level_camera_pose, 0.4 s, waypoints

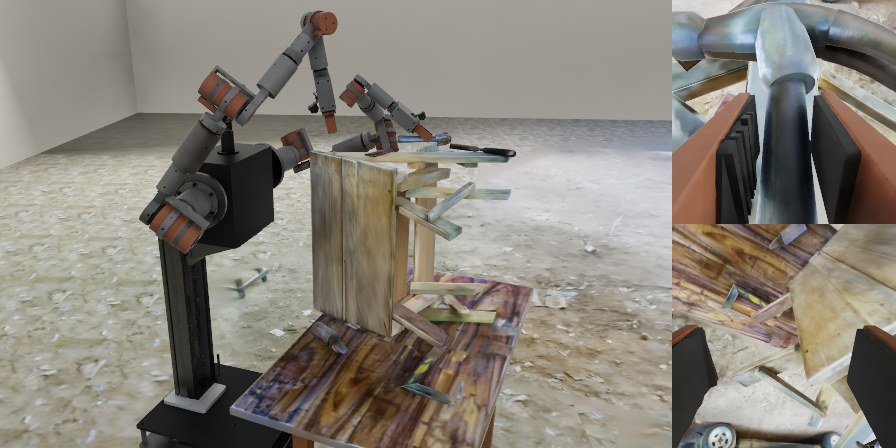R -14 313 1684, 18 98 11, -8 -10 99, 57. L 305 401 1955, 78 63 -8, -10 0 -100, 22. Camera 1093, 0 34 94, 100 0 0
R496578671518598511492490599057 L576600739578563492490500400022

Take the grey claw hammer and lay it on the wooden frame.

R497579670518598511492491599057 L576606738577563493491500400000
